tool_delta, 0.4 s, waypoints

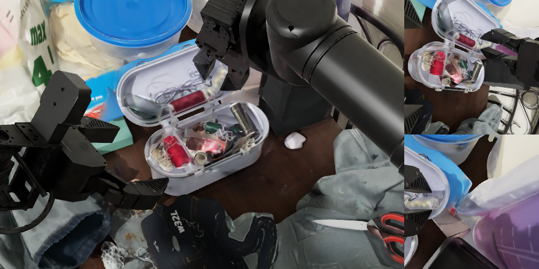R 28 692 647, -10 92 38, 85 28 -45, 27. L -75 684 479, 59 64 49, 64 0 -77, 108. Camera 782, 0 79 61, 100 0 0

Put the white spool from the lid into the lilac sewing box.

R499500500500500500484 L500500500500500500500
